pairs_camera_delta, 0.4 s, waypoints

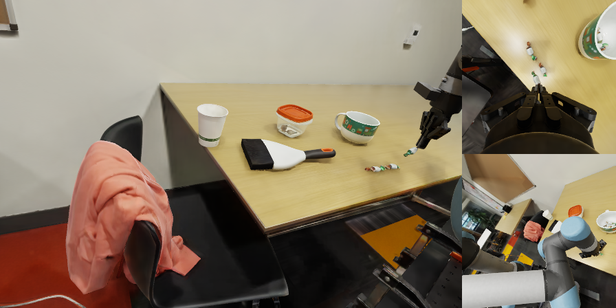R 572 -36 832, -17 84 52, 20 -48 85, 4. Camera 421, 16 -84 -51

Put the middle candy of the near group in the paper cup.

position x=-148 y=-88 z=+52 rotation rx=+4.0 ry=-21.0 rz=-13.1 grip=-4
